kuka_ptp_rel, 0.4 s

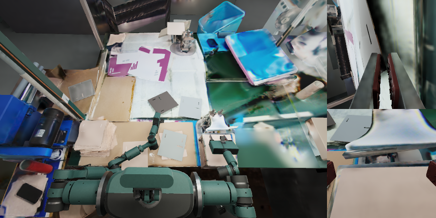R joints 89 -82 64 148 -16 -96 -159, 322 -420 203, 79 0 -61, -1 -100 -2, 86. L joints -96 -119 144 -60 65 53 22, 554 -20 37, 85 -17 -50, -49 9 -87, 6. Camera 18 -36 1186, 46 -2 -89, 1 -100 2

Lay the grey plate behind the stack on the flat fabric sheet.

L: PTP_REL {A1 3.51, A2 3.73, A3 0.87, A4 -6.12, A5 2.53, A6 -1.81, A7 0.19}
L: GRIP(0.0)
